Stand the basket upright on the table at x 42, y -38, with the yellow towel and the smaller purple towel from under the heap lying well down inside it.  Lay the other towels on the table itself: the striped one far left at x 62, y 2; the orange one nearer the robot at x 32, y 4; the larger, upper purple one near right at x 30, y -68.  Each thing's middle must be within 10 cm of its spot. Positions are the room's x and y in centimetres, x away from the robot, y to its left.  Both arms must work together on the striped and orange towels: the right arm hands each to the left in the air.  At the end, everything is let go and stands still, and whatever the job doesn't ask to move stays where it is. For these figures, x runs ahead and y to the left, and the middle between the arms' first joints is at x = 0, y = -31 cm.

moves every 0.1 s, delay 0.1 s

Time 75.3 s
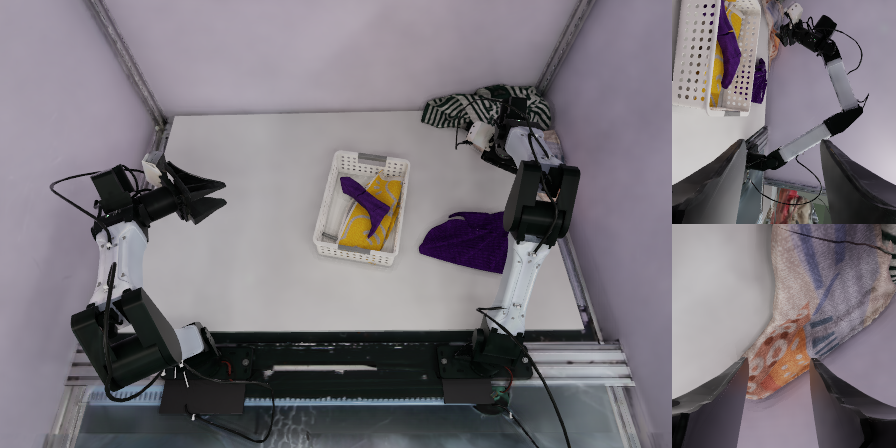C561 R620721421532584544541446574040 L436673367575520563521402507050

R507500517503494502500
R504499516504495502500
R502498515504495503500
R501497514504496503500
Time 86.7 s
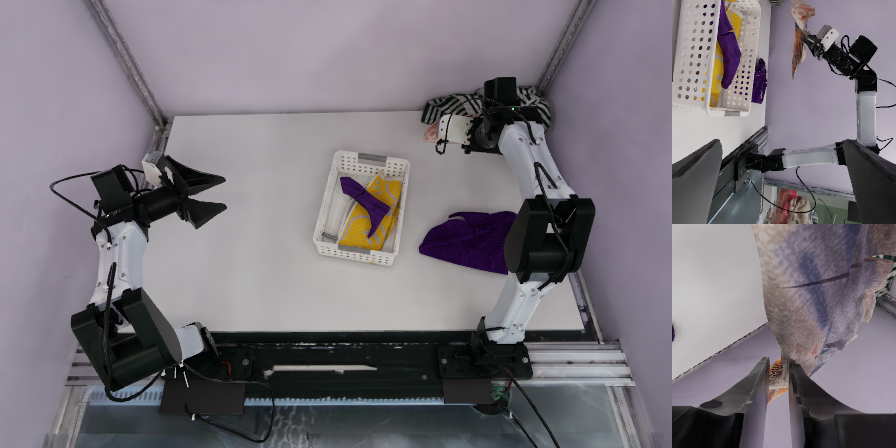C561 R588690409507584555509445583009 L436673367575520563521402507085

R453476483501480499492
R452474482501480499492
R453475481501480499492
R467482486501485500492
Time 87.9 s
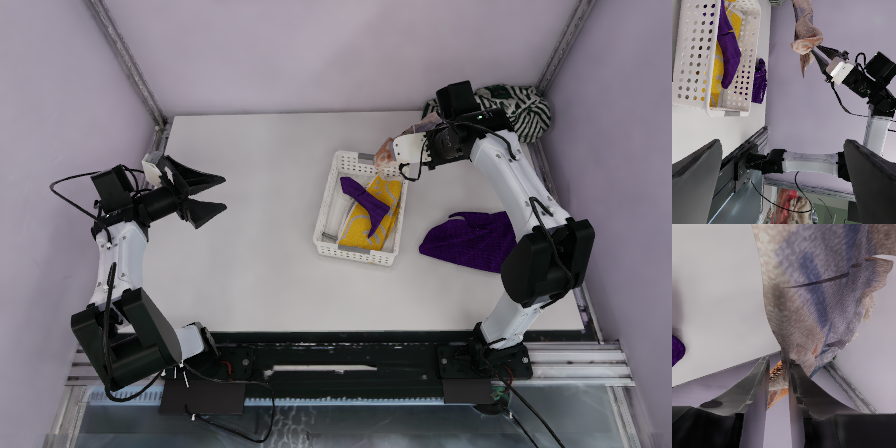C561 R555681396486586549473449582009 L436673367575520563521402507085

R450476483503479500492
R452476484503479500492
R452479483502480500492
R452481483502480500492
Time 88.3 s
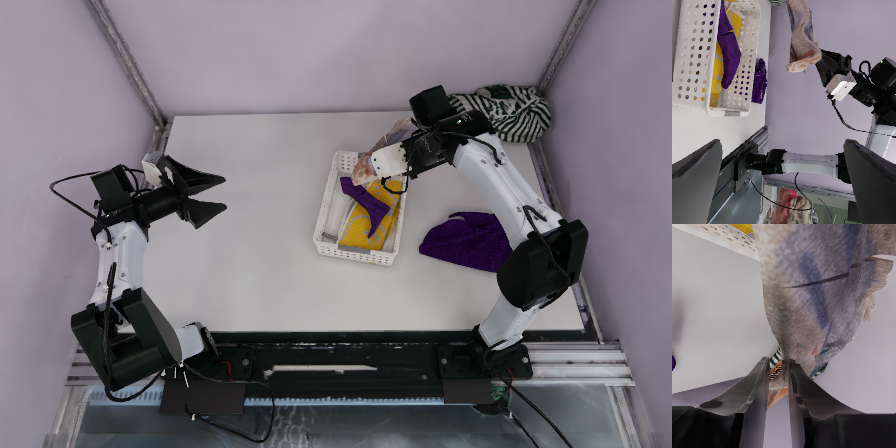C561 R542679392479587545460450577009 L436673367575520563521402507085

R451485483501480500492
R451490483500479499492
R450493484500479499492
R450497485499479498492
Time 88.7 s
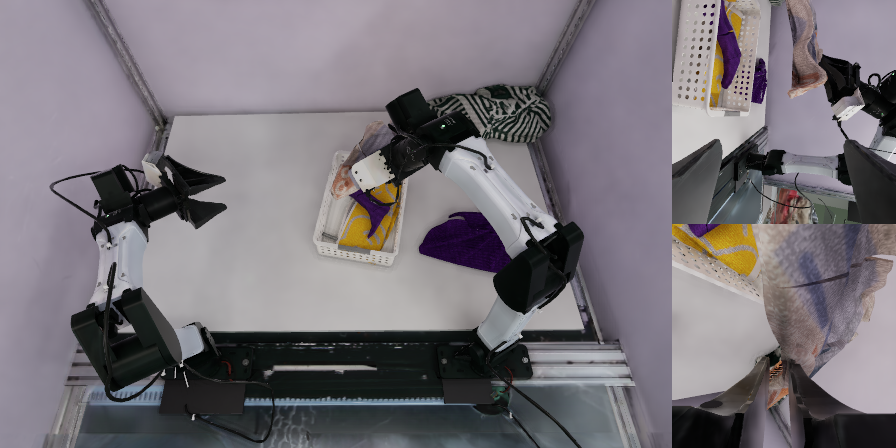C561 R527675386471586541446449567009 L436673367575520563521402507085

R463500490498484499492
R463499490498484499492 L508498500499501499500
R461498489499484499492 L516497501499503498500
R453497486499481499492 L523495501499504496500
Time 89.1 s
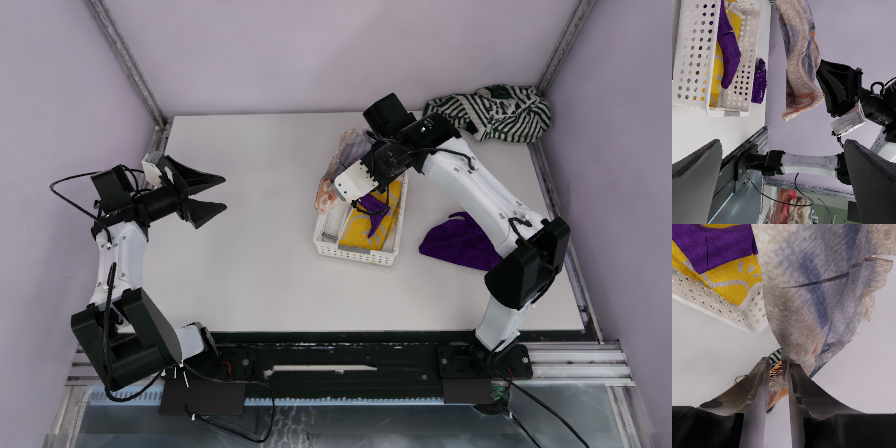C561 R517675382467588535436452560009 L436673368575520563520402508085

R447498482498479499492 L532494503499506495500
R447499482498479499492 L538494504498506494500
R453500484498481499492 L538492505498506494500
R459500485498482499492 L539494511499504494500
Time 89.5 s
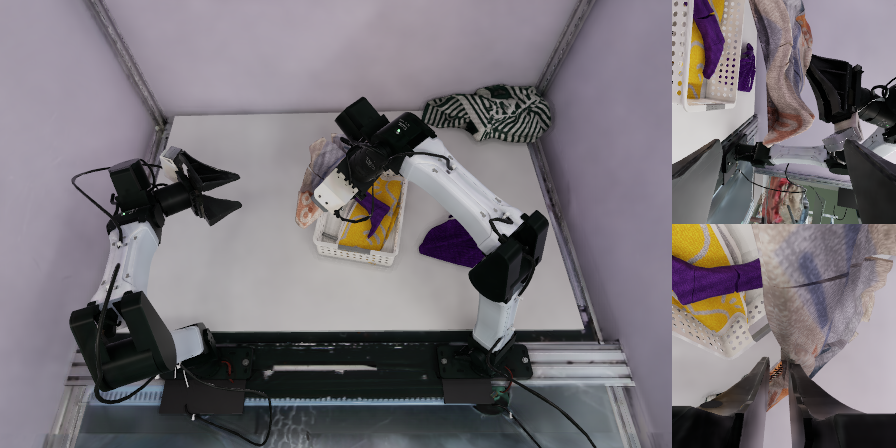C561 R502675378462588528426453549009 L448671368582517555515401507085

R464500485498484498492 L539496516499501495500
R473499489499487499492 L531500517499499497500
R482500492499490499492 L530503522499497498500
R490501494499493500492 L529505527499495499500
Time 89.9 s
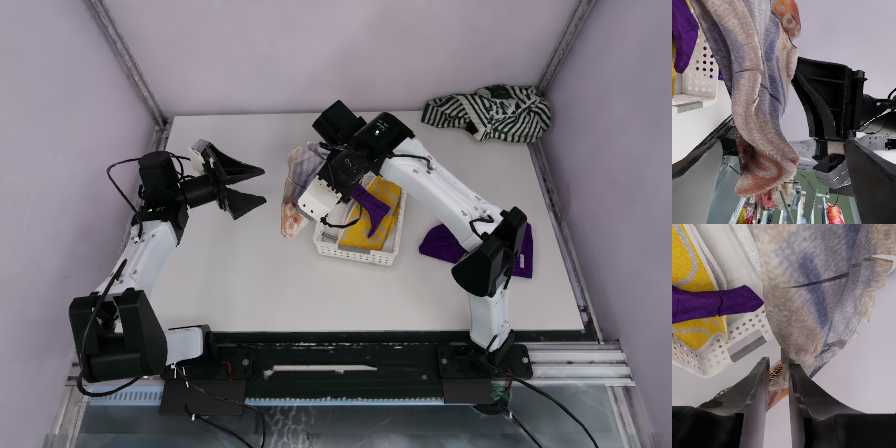C561 R494675375461589524422454542009 L459670370586514550512401507085

R493499497499495500492 L523506524500495499500
R493499498500495501492 L524505523500496500500
R493499498500495501492 L520500522502495500500
R492499499500496501492 L520498522503495500500
